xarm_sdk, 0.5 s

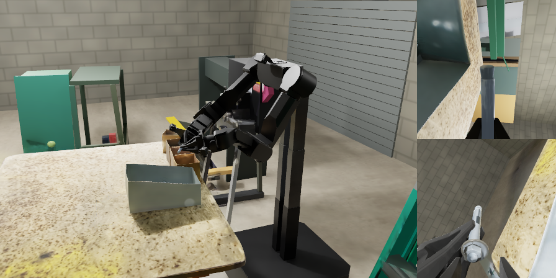R 560 218 231, 52 86 0, 43 -26 -86, 29. L 580 263 240, 92 -32 -20, 19 -8 98, 9. Camera 988 1687 817, -32 -88 -34, -94 34 0
right.set_servo_cartesian([559.8, 218.3, 231.2, -90.2, -30.3, -31.0])
right.set_gripper_position(249)
left.set_servo_cartesian([580.3, 262.6, 239.9, 101.6, -0.6, 70.6])
left.set_gripper_position(75)

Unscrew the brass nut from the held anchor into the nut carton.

right.set_servo_cartesian([564.7, 219.4, 237.6, -90.1, -31.4, -31.0])
right.set_gripper_position(261)
left.set_servo_cartesian([581.4, 262.5, 241.4, 101.5, -0.6, 70.5])
left.set_gripper_position(0)
